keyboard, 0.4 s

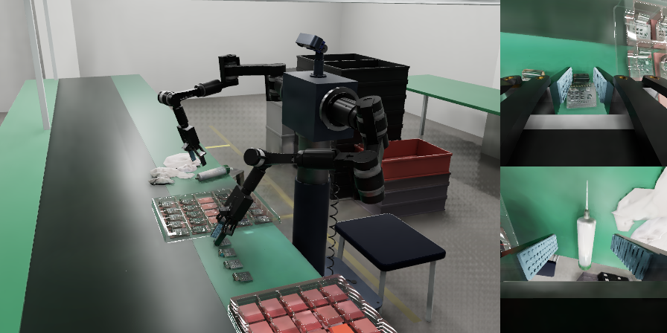R -249 754 2125, 26 94 22, -64 0 77, 78. L -123 827 1503, -51 86 -5, -33 -15 93, 34. Camera 859, 0 34 94, 100 0 0

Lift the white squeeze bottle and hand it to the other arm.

R> z2 L> d5 r32 w18 x1
